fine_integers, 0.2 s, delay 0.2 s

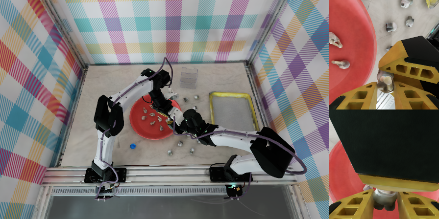R 248 -22 123, 55 65 -52, 80 -58 11, 23. L 262 -6 150, -36 -40 -84, -54 -64 54, 17. Camera -168 -3 946, 50 2 -86, -1 -100 -2
24813,-2207,12348,-21655,-11924,-12891,2293,26155,-569,14967,24383,-8975,-2832,1686

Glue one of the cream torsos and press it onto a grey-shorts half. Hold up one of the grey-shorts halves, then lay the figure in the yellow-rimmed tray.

25237,-1707,13606,-21270,-11706,-13368,0,26099,-598,14808,24361,-8981,-2886,0
